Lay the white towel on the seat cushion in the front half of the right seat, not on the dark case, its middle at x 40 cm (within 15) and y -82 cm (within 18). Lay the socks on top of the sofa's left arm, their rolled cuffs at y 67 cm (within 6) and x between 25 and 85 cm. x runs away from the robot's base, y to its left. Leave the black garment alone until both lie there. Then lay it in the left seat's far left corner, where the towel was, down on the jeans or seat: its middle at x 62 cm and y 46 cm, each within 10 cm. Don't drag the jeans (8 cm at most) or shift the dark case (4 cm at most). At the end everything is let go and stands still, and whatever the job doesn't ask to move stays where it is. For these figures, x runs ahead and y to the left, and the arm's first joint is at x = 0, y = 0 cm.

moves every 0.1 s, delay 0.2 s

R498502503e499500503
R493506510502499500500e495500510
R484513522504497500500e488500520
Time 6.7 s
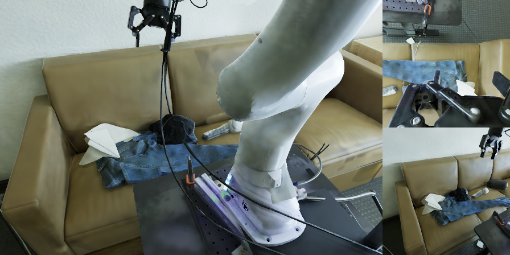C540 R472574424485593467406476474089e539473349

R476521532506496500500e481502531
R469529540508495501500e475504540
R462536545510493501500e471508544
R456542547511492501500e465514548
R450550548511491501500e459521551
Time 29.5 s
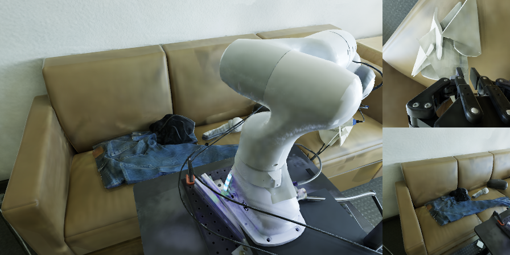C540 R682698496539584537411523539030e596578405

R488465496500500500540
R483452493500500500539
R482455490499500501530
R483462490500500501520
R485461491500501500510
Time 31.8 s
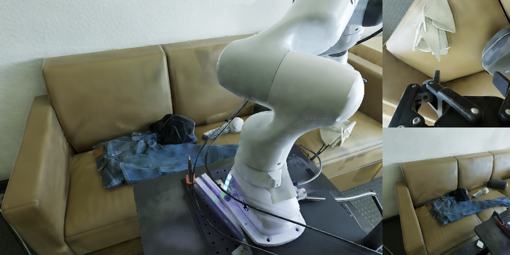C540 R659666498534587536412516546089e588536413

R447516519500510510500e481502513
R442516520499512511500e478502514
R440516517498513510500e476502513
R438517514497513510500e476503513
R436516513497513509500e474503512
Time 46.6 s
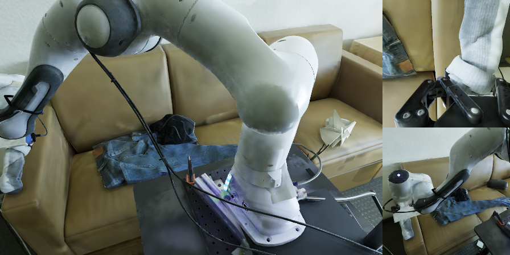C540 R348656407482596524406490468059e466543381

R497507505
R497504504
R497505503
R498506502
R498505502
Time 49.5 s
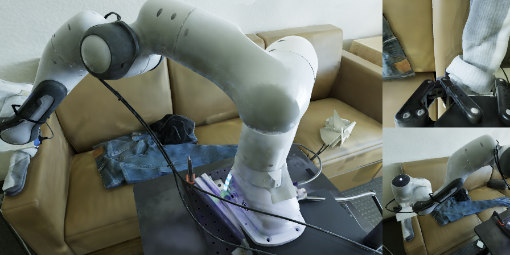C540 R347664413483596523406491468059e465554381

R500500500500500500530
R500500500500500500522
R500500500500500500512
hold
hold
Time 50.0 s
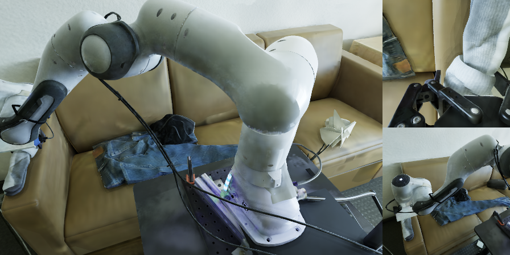C540 R347664413483596523406491468089e465552381

hold
R505478494
R509455489
R514439486
R515442486
R510474491
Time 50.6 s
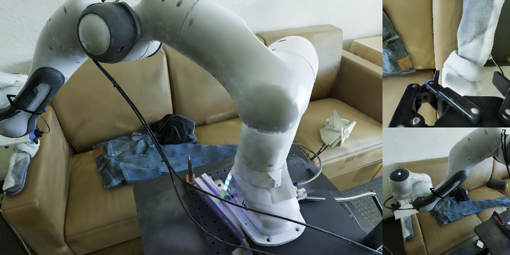C540 R349648409482595524406491468089e467542382

R504495497
R500507501
R498503501
R499498501
hold
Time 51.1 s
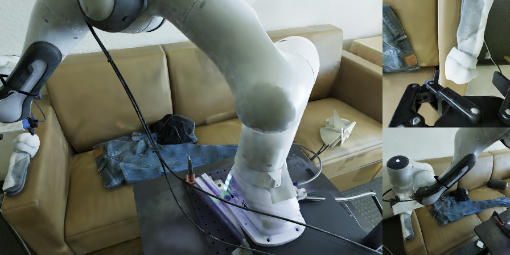C540 R351642407483596523406491468089e470530382

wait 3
R502502502e500500501
R508506511499499499500e502500505
R516513522498498498500e505500511
R524518534496497498500e508500517
R532523543496497498500e511499521
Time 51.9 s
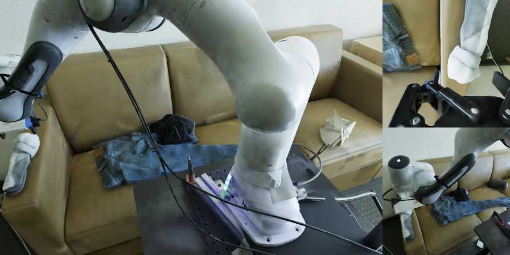C540 R354644412485596522406493467089e471530385

R540526549496497498500e513499523
R548528554495497498500e515498525
R556529559495497498500e518498527
R563529563496498499500e521498528
R570528562497499500500e523498528
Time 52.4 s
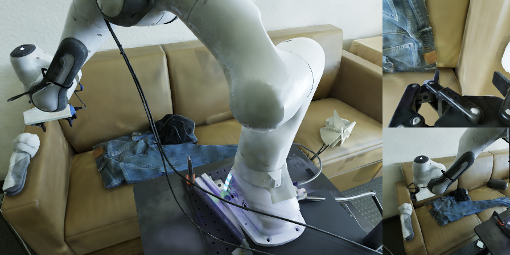C540 R378658439488598514407495463089e478530396

R577527561497500500500e524497526
R583525559e525497525
R585523556e526497523
R587520550500501500500e527497522
R588517544501503500500e526497519
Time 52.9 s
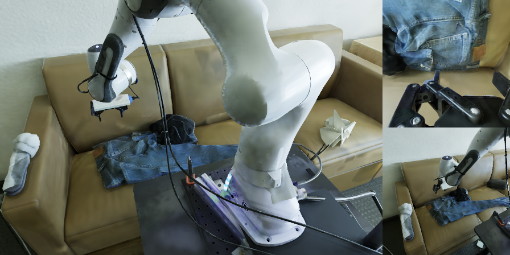C540 R420672471490599511407494463089e491530409

R584514536502503499500e525497516
R578512528503502499500e522497513
R568509521503502498500e519498511
R557506515502502498500e516498508
R541504509e512498506
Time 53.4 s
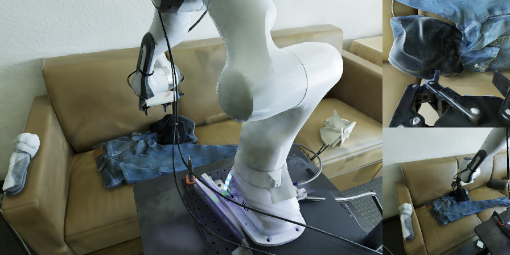C540 R465680490493599515405498468089e503529418

R522502504e506499503
R506501500e501500500
R498500498
R498500499
hold
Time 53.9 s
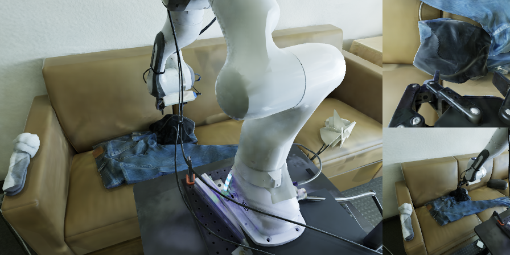C540 R476681492494599516405500469089e507529420

hold
hold
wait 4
R500503500501500500460
R500506501501500500460
R500507501501500500460
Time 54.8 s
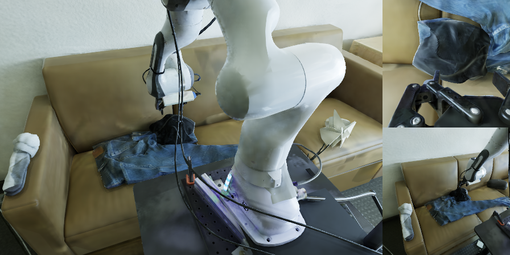C540 R476681492494599516405500469086e507529420

R500507503500500499469
R499506503500500499480
R499507503500500499490
R500508502
R500507503
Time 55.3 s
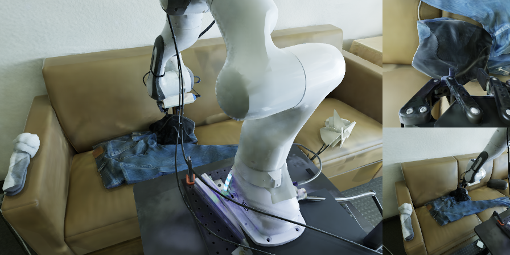C540 R476684492495599516405500469044e506531420

R500506503
R499506503
R500508502
R500507502
R500507503
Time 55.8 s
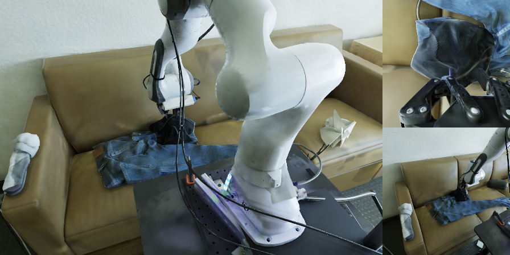C540 R476687493495599516405500469044e506534421

R499507503
R499507503
R499507502
R499507503
R500507502
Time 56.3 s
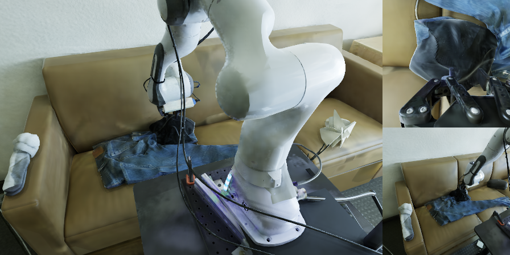C540 R476691494495598516405500469044e506538422

R500508502
R500507503
R499506503
R499507502
R499507502
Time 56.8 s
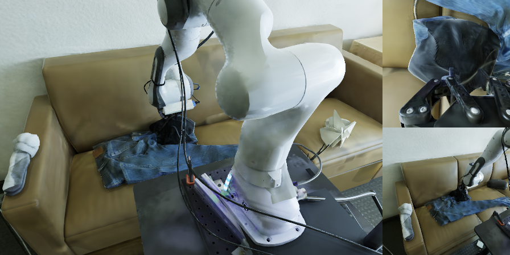C540 R476694494495599516405500469044e505541422

R499507502
R499507503
R499508502
R500509502
R500500500
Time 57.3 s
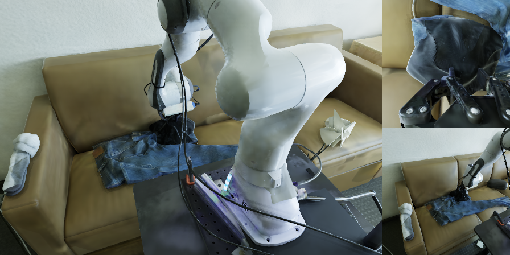C540 R476696495495598517405500469045e505543423

R500500500
hold
hold
R500502500500500500460
R500502500500500500460
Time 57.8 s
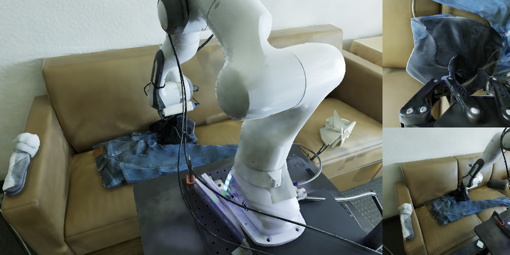C540 R475696495495598517405500469045e505543423

R500503500500500500460
R502506498499500500469
R501506498499500500479
R498506497499500500485
R498505497499500499485
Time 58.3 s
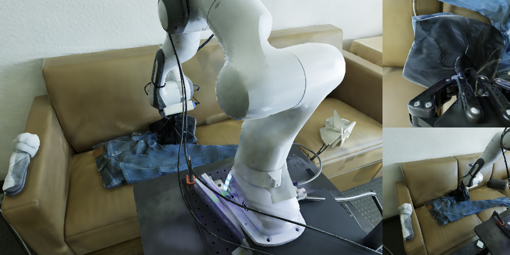C540 R476695496495598517405500469016e506543423

R498505497500500500485
R498505497
R499505497
R499505497
R498505497
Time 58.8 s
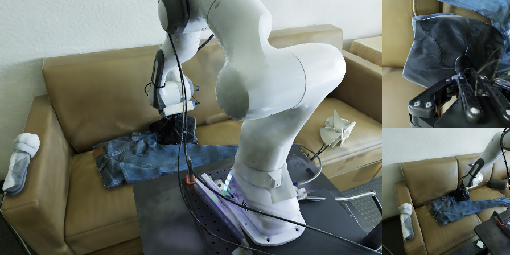C540 R476695496495598518405500469015e506542422

R498505497
R499496494
R500487491
R500479488
R502476489
R501477491
R501478490
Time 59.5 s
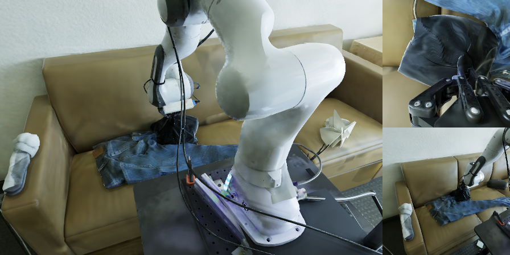C540 R476689493494598517405500469015e506536421

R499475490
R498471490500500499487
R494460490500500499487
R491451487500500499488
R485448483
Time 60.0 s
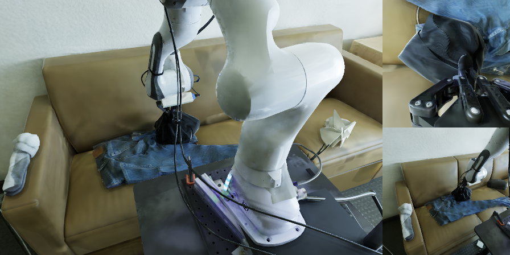C540 R474675488495598517405500469012e505522415

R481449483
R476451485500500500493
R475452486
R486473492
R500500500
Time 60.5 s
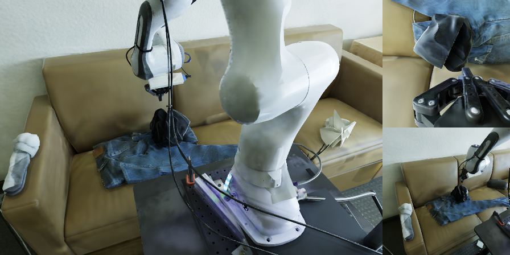C540 R463649481494598517405500468000e504505403

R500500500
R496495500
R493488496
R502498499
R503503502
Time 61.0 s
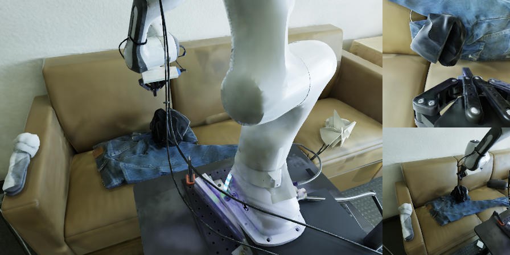C540 R460645479494598517405500468000e504501399

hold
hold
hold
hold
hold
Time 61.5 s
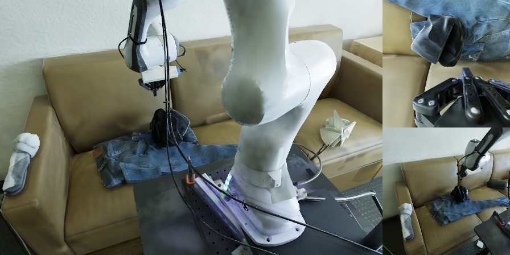C540 R461645479494598517405500469000e504501399

hold
R499512505500505498540
R499523509501511496540
R497527511501513494540
R496522509501514494540
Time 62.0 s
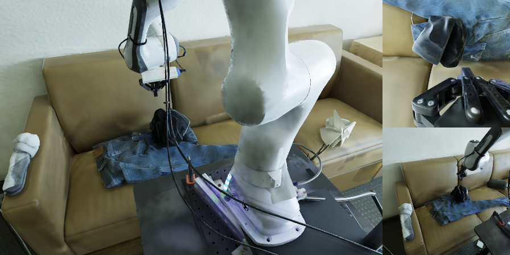C540 R461649481498598517403502476013e501504399

R498515509501514495540
R499515509501512495534
R499513506501508497525
R499510505501505498515
R500507504500504499505
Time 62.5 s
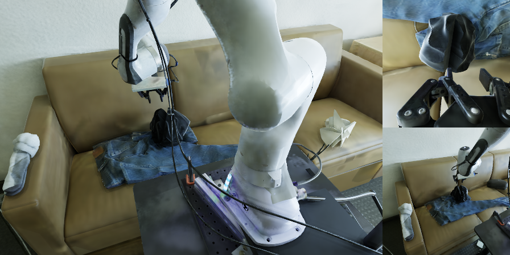C540 R460659485511598518401512498062e490514399

R500508503500504498500
R498508503500504498500
R498507503501504499500
R499507503500504499500
R500507504500503499500
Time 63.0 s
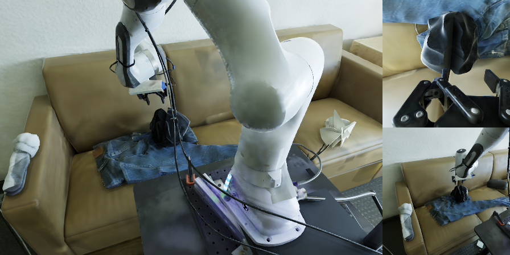C540 R460663486515597518401514505067e486519399

R499504502
R499501501
R500500499
hold
hold
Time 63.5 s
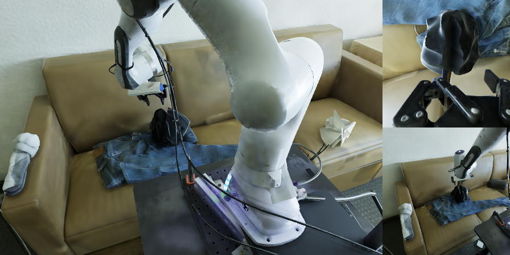C540 R460664487516597517401515508067e485522399

hold
hold
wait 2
R500503500500500501478
R500506500499501503478
R500507500499500503481
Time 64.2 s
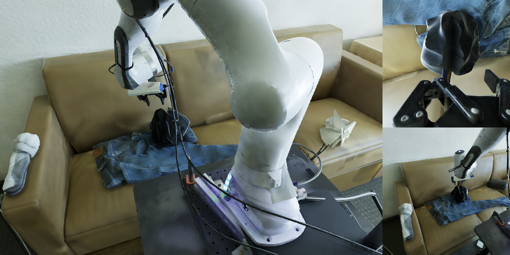C540 R460665487516597517401515508064e485522400

R500507501499500504492
R499507501499500505500
R499507500499500505500
R501507501499500505500
R499507500499500505500
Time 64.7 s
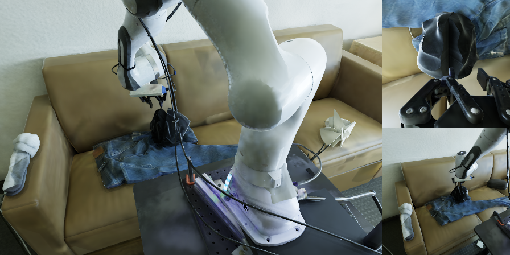C540 R460668487510598515401508509045e488522403

R498507500499500504500
R499507501499500504500
R499507501499500504500
R499506501500500504500
R500506502
